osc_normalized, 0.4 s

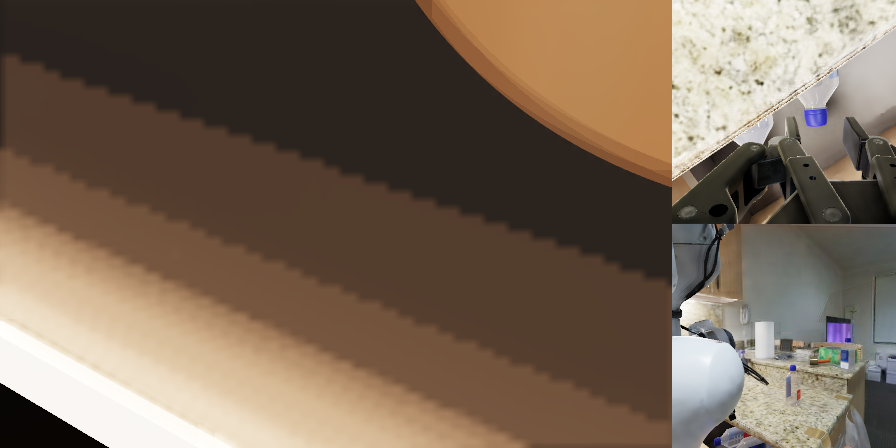R 300 235 43, 26 -11 -96, -56 -82 -6, 38. Camera -23 871 741, 40 -67 -63, -86 -51 0

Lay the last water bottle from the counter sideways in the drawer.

[0.369, -0.153, 0.275, 0.322, 0.229, -0.195, -0.06]
